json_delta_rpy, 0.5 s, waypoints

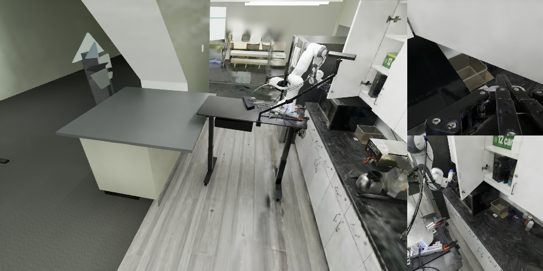R 479 250 482, 84 -36 -40, -43 -90 -10, 0. Camera -323 -2318 1355, -24 81 -54, 96 28 0

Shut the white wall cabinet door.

{"arm": {"position": {"x": 20.9, "y": -12.8, "z": 12.5}, "rotation": {"roll": -5.0, "pitch": 2.9, "yaw": -7.2}}}
